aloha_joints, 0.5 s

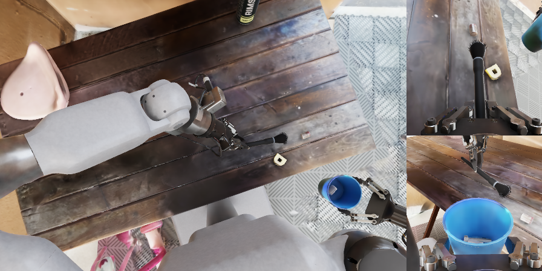R joints -158 78 90 120 43 28 -74, 46 -325 75, 59 61 -53, 72 -69 0, 75. L joints 134 71 -87 -106 -102 29 30, 241 -140 60, -44 -53 -72, -87 8 48, 15. Camera 239 -29 800, 9 -1 -100, -33 -94 -2
[2.347, 1.239, -1.524, -1.856, -1.777, 0.505, 0.520, 0.17, -2.763, 1.362, 1.562, 2.095, 0.744, 0.495, -1.286, 0.85]

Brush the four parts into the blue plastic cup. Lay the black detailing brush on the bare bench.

[2.349, 1.239, -1.526, -1.854, -1.774, 0.509, 0.524, 0.00, -2.705, 1.368, 1.438, 2.075, 0.610, 0.510, -1.196, 0.38]
